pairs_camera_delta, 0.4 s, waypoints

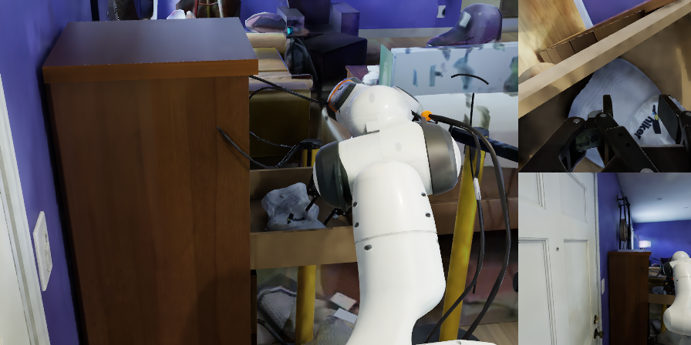R 140 97 1524, -54 78 31, -81 -58 6, 48. Camera 749, 0 -90 -44

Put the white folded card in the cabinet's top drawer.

position x=-40 y=-35 z=-8 rotation rx=+2.6 ry=-6.2 rz=-0.9 grip=+1
